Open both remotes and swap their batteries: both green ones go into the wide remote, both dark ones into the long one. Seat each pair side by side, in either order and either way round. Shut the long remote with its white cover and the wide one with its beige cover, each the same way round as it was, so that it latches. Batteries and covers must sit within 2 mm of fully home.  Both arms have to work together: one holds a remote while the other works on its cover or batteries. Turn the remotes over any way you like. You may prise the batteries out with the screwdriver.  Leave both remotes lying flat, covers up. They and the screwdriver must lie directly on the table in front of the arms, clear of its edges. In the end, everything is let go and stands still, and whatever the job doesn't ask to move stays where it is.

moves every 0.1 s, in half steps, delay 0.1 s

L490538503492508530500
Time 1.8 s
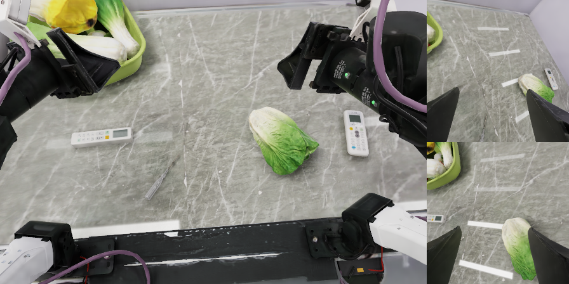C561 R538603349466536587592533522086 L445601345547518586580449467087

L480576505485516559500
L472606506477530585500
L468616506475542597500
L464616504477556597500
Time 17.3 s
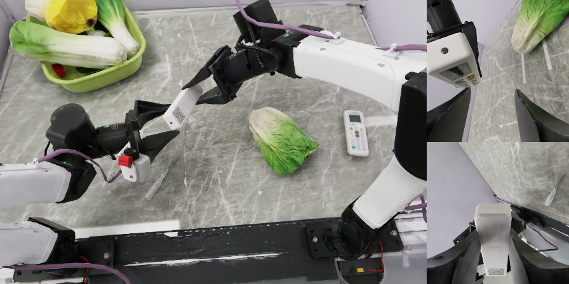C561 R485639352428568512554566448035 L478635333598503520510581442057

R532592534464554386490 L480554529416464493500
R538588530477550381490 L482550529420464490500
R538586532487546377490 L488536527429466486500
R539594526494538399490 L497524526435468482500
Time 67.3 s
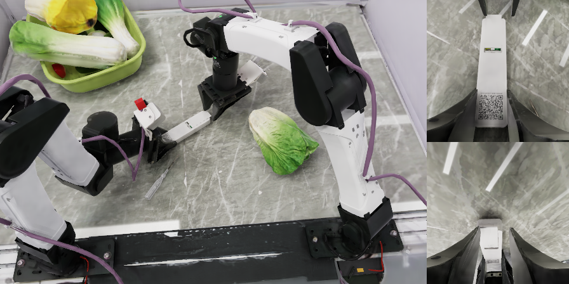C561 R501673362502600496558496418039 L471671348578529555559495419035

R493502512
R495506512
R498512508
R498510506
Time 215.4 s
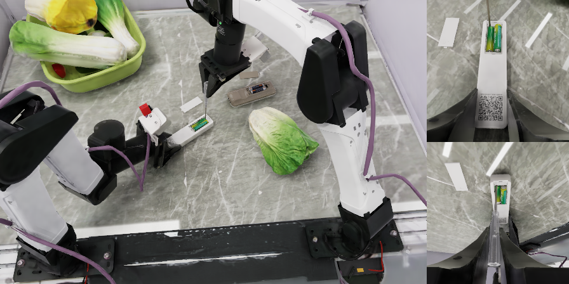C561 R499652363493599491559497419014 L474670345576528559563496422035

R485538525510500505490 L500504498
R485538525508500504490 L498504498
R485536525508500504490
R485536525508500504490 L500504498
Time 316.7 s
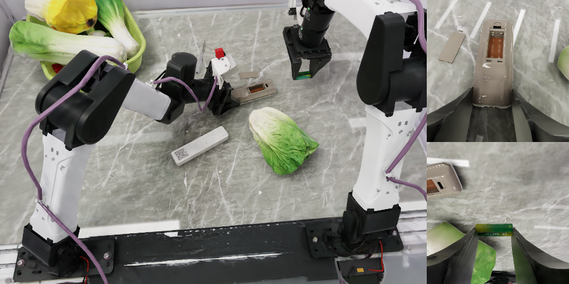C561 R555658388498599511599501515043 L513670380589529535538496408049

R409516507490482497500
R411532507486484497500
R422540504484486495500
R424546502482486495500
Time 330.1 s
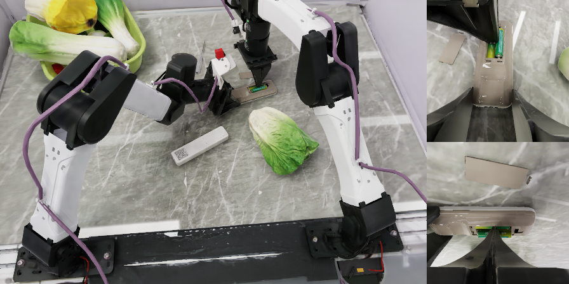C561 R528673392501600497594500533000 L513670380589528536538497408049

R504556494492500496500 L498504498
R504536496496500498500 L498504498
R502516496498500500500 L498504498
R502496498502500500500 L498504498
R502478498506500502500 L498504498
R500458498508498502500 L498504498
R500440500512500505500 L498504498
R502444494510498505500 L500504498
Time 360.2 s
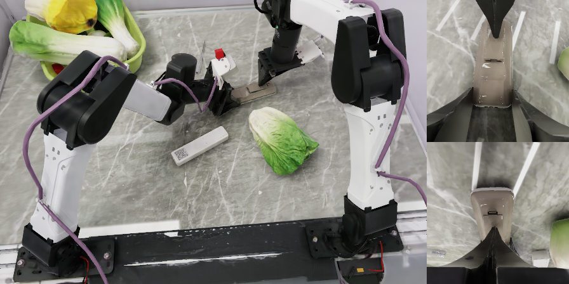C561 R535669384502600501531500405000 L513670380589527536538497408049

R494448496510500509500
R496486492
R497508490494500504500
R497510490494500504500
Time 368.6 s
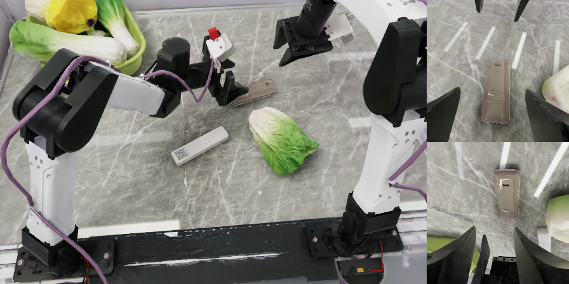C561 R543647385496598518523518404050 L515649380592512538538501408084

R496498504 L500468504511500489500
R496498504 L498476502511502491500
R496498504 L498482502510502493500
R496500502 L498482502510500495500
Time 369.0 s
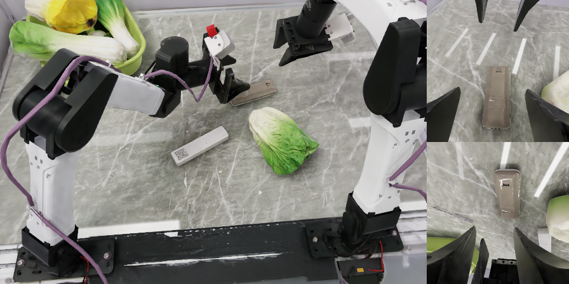C561 R543647386496598518523519404050 L515647380592509538538501407084

R496502500 L496486502508500494500
R498504500 L498488502508500494500
R498504500 L498488502506500496500
R500504500 L498490502506500496500
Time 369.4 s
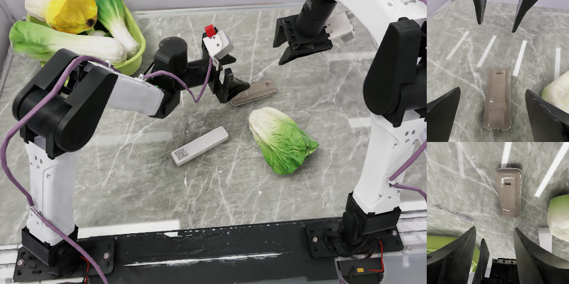C561 R543646386495598519523519405050 L515646380592506538538502407084

R500504500 L498494502
R500504500
hold
hold
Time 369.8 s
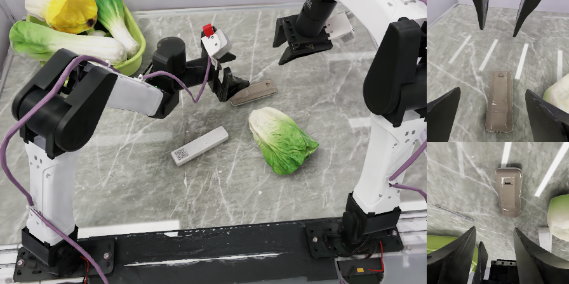C561 R543646386495598519523519405050 L515645381592504538538504407084

hold
hold
hold
hold
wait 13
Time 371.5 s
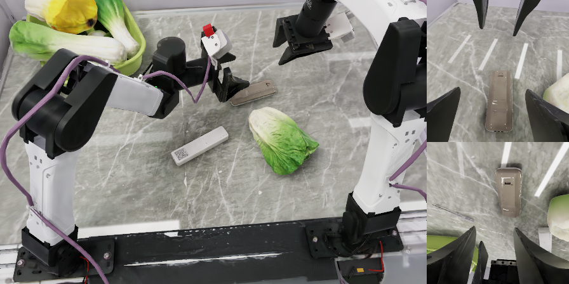C561 R543646386495598519523519405050 L514645381592505538538503407084

hold
hold
hold
hold
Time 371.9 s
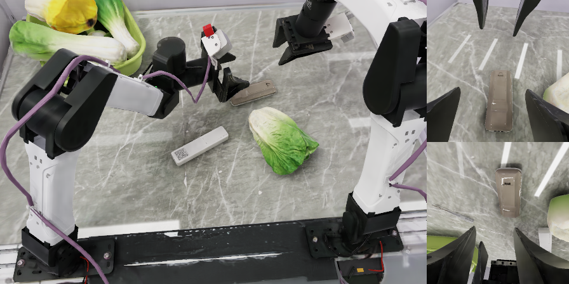C561 R543646386495598518523519405050 L514645381592505538538503407084

hold
hold
hold
hold
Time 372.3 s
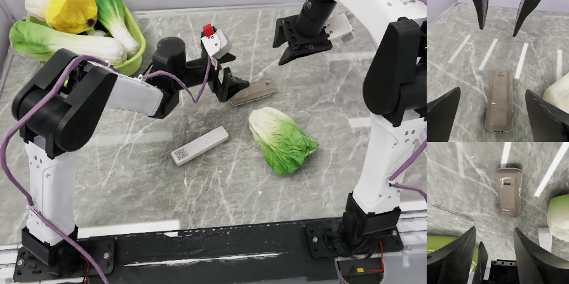C561 R543646386495598518523519405050 L514645381592505538538503407084

done
